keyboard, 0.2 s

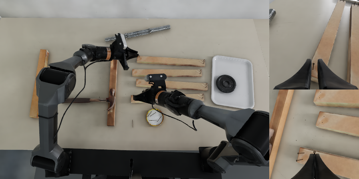R 44 767 264, -42 81 42, 91 36 21, 0. L 3 784 468, 86 46 23, 27 -2 -96, 9. Camera 851, 0 94 34, 100 0 0

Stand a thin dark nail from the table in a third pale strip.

R> d5 w8 i5 q6 l1 x1 L> x1
